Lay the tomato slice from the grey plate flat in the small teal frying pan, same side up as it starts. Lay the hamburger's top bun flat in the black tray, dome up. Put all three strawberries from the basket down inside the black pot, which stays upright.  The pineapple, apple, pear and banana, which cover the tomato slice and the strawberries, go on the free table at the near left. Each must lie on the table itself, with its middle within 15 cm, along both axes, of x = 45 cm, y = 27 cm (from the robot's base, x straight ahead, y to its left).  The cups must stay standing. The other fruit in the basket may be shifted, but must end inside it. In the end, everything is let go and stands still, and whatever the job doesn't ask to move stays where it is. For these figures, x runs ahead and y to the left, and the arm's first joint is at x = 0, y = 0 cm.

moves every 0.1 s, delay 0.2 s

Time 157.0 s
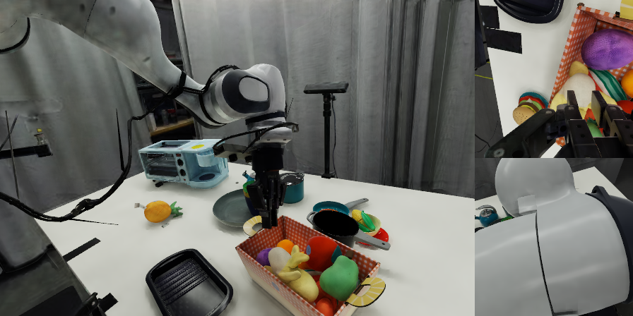C518 R504575362489592463557537574018e420459332

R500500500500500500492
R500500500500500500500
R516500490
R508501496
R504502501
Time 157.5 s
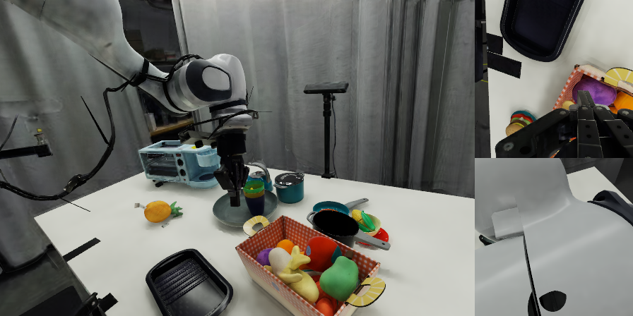C518 R488570373492594467548533581000e410453327

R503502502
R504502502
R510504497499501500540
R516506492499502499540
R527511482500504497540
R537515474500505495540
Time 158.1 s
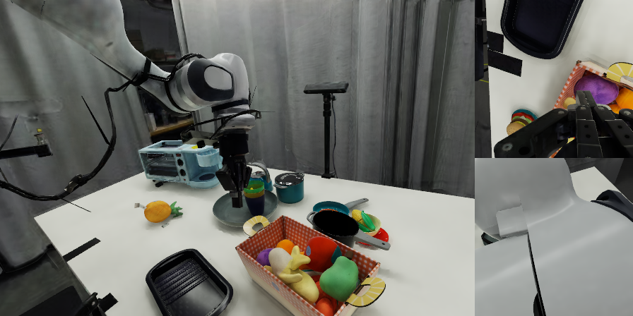C518 R489570372492594467548533581007e411453327

R544518469501506493534
R546521466501507492525
R541521469501506494516
R534521473501504495507
R524519481500502497500
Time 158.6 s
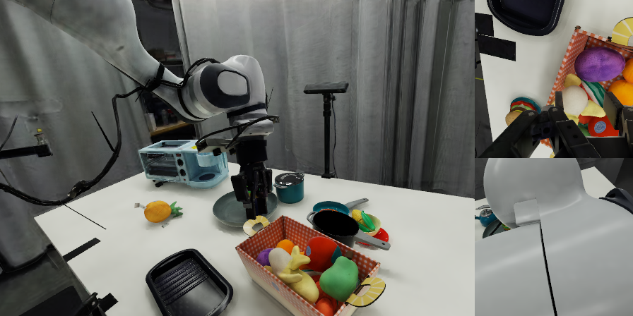C518 R501574363495595468556529578051e415454327

R517517488
R510512494
R508508497
R507505498
R507503498
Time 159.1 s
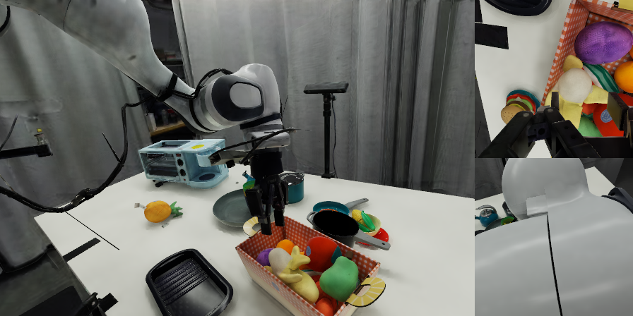C518 R507579357497595468559527576054e418457328

R507503498
R507503498
R506503498
R505502498
R503501499
hold
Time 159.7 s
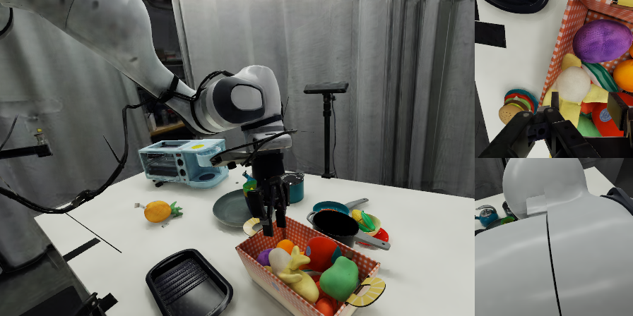C518 R509580357497595469559527576054e419457328

hold
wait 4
R498508497
R497516494
R496526490501499500500
R495534487
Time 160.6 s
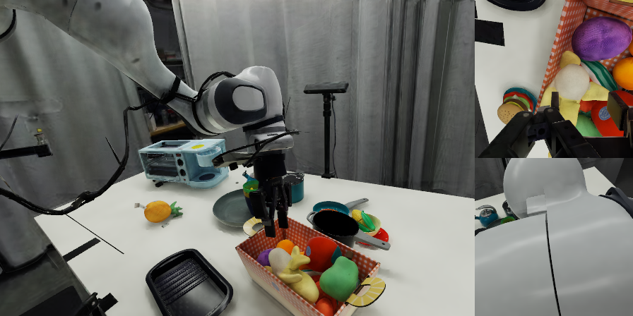C518 R509581357498595468559527576054e419458329

R494534486
R494530488
R494525491
R494521493
R494515494
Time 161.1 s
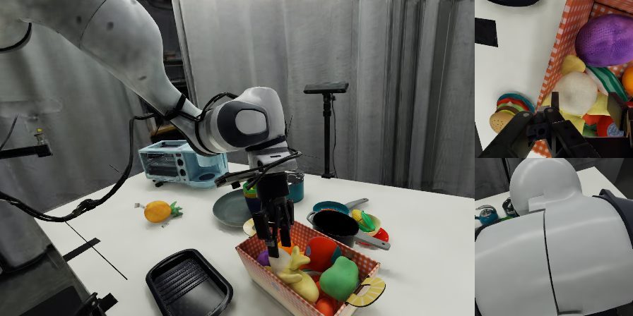C518 R509591353498595468558527577054e422460331

R495510495
R495505497
R495503497
R494503498
R494503498
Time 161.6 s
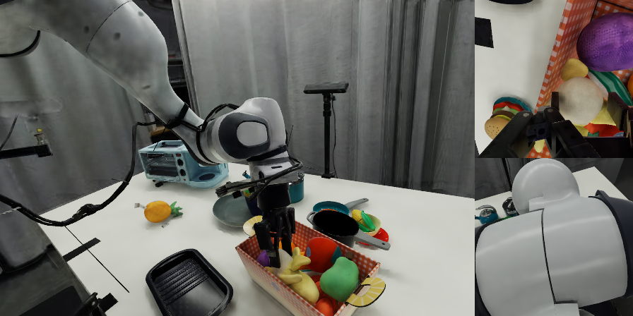C518 R510596352499595468558527577054e423462332

R494502498
R495501499
R496499500
R497498501
R497497502
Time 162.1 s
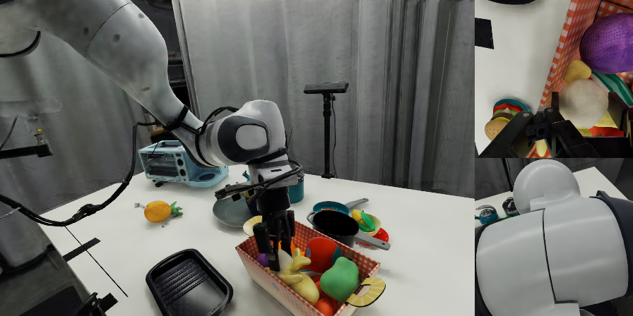C518 R509597351499595468558527577054e424462332

R498497503
R498497503
R498498502
hold
hold
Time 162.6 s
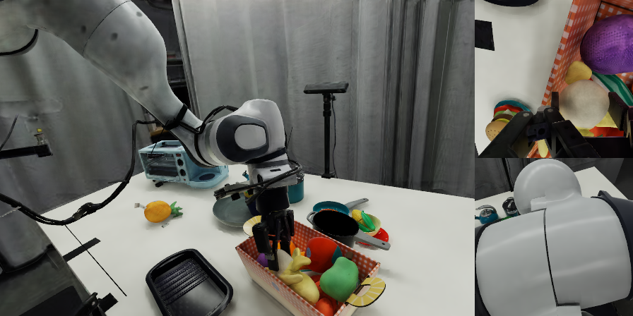C518 R508596351498595469558526577054e423461331

hold
hold
R501500501500500500460
R501500501500500500460
R501500501500500500460
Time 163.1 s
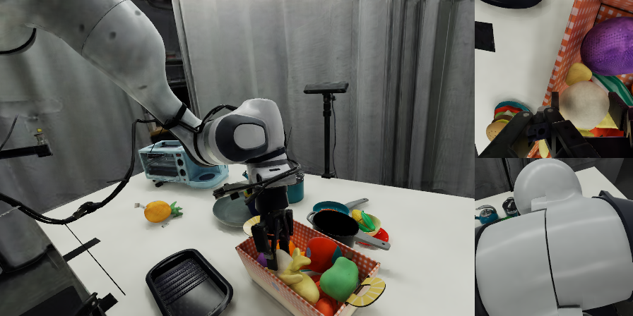C518 R508596351498595469558526577053e423461331

R502500501500500500460
R501500501499500500462
R502500501499500500462
R502500501499500500462
hold
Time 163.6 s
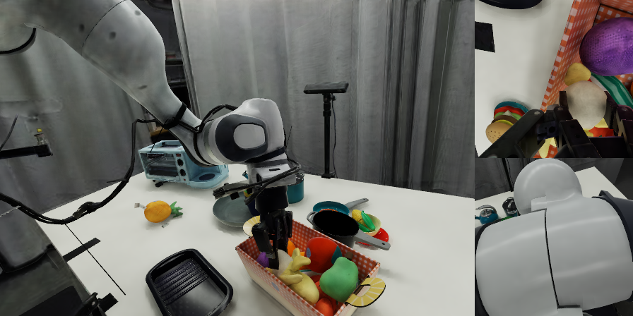C518 R508596351498595470558526577039e423461331

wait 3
R502490500
R503480499
R501460502500499500490
R499441505501498500490
R482431519502494500490
R466428531503491500490
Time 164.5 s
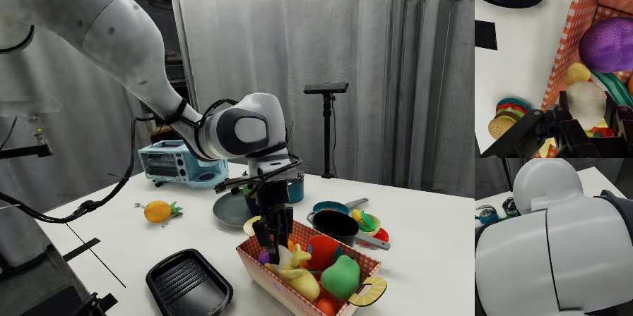C518 R509592352497595469558526577039e421460330

R444445543504488501490
R429464548504486501490
R420486547504485501490
R418500545505485501490
R419508544505485501490
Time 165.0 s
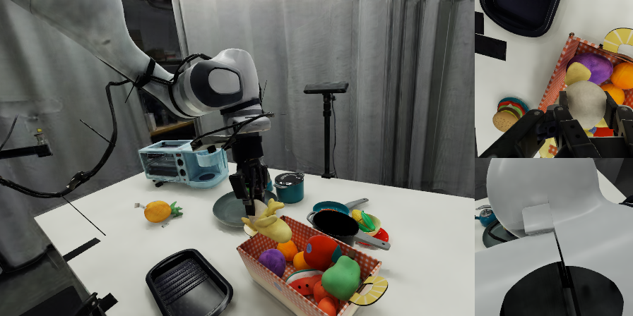C518 R496571369499597476548522585038e411451323

R422510546507485500490
R423511548509485500490
R423510550510485501490
R423509550510485501490
R424508550510485501490
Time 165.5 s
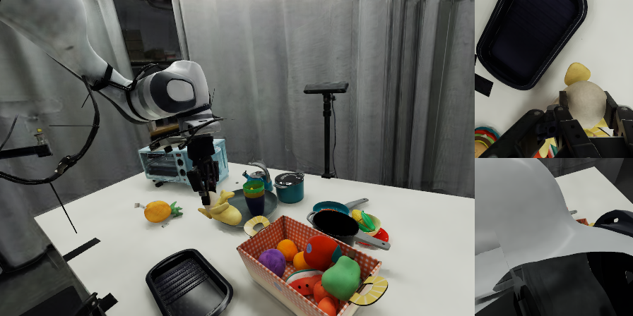C518 R467573390501598482527518595038e401447322

R425511550510485502490
R426514550509486502490
R430525548508487502490
R434536548508488502490
R447551539506490501490
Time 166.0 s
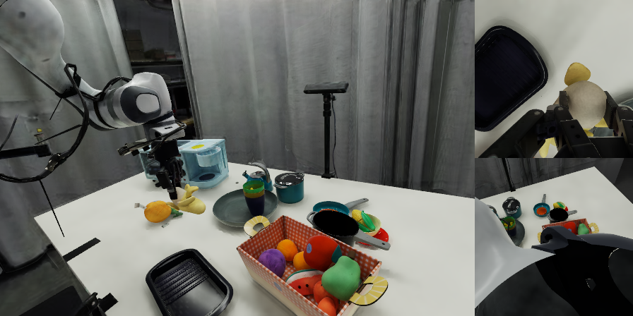C518 R439576411501600492507508599038e396447324

R460562531505493501490
R477563519503496501490
R490560512
R498546507
R501534506
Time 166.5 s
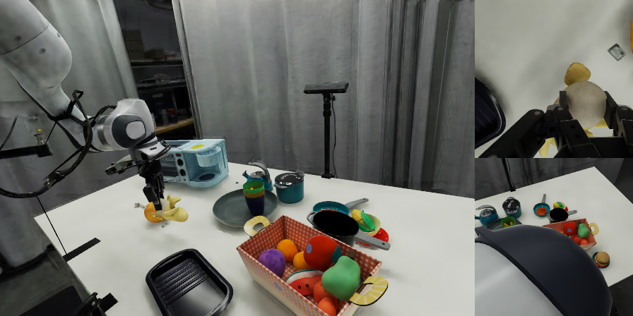C518 R420592423499600498493502600038e396452335

R502519506
R502510505
R502504504502501499528
R502502503502501499528
R502503502502501499528
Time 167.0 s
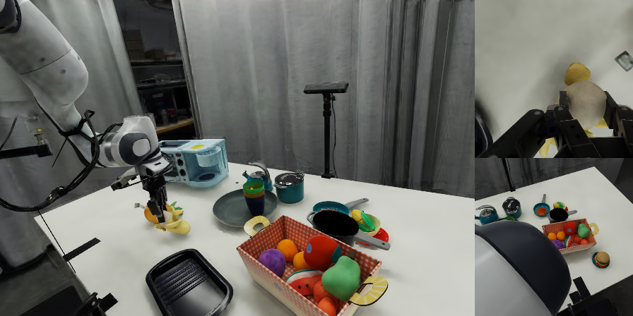C518 R420602424498600498493502600038e398457342

R501503502502501499520
R501503500501501499512
R500503499
R499503498
R498502498
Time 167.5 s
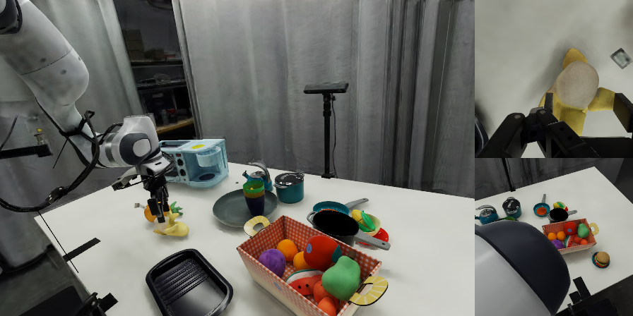C518 R420602425499600500493500600066e398458343

R498501498
R499500498
hold
hold
hold
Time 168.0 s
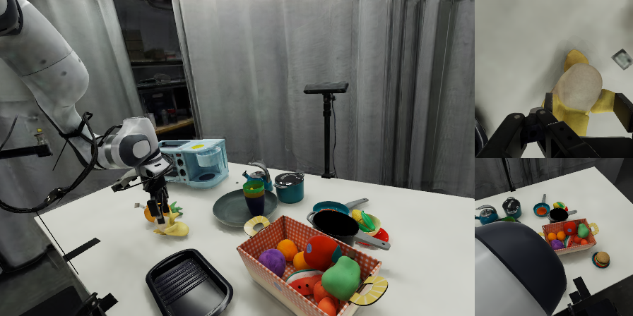C518 R420603425499600500494500600066e398458343

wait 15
R499490498
R498481496
R501463493
R504449490
R524447474497494499500
R543452460495489498500
R562466446494484497507
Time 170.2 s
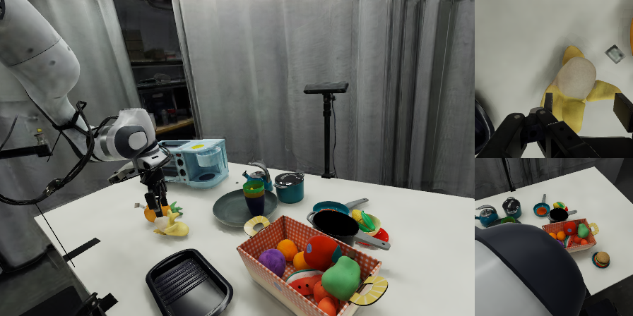C518 R421594425500600501494499600066e396454337

R572478439492481495507
R575488436491477494506
R574493437490475493500
R573494439490472493500
R573494441489471493500
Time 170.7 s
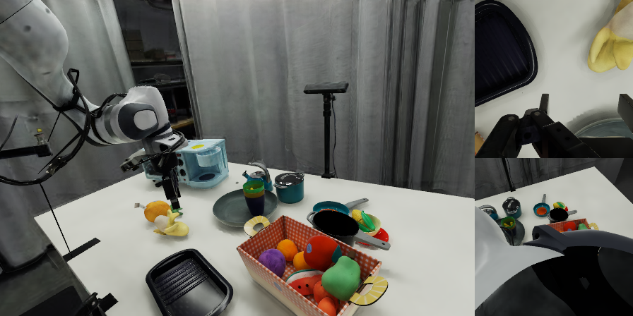C518 R443583407505600496477504597073e397448325

R574493442489469492500
R575492442489469492500
R575493443490468492500
R576493445490468492500
R576493445491468492500
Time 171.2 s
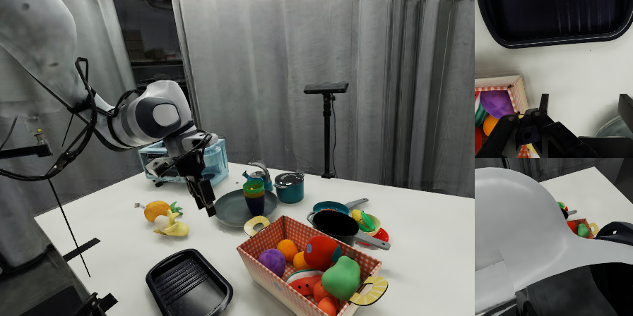C518 R469581386515598488447518583073e401446319

R576494446491468492500
R576494446491469492500
R577496447490470492500
R577499448490472493500
R578503449491474493500
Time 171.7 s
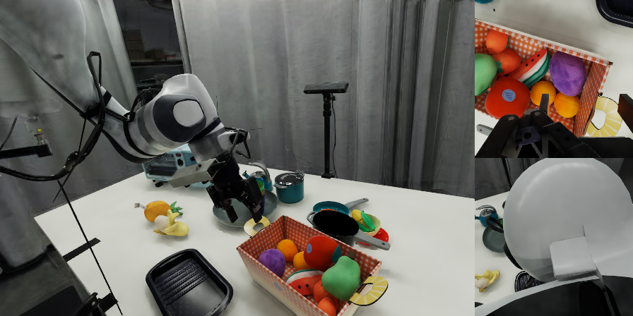C518 R496578365528595487424530557073e405446315

R577507454491477494500
R575511458492480494500
R565517468493484495500
R557522476494487496500
R543524486495491497500
